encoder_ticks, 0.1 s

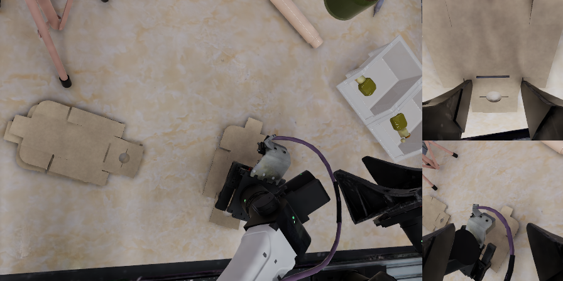R joints 28 49 46 -15 5 28, 282 -155 251, 87 37 -33, 22 -88 -43, 91. L joints -58 116 82 -46 -10 -37, 214 -21 20, 23 -7 -97, -34 -94 -2, 63. Camera 302 199 703, 5 -24 -97, -1 -97 24
2372,2601,2566,1873,2106,2364,91,1386,3368,2985,1526,1940,1622,63

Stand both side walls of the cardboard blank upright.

2372,2601,2566,1873,2106,2364,91,1387,3360,2983,1524,1937,1618,63
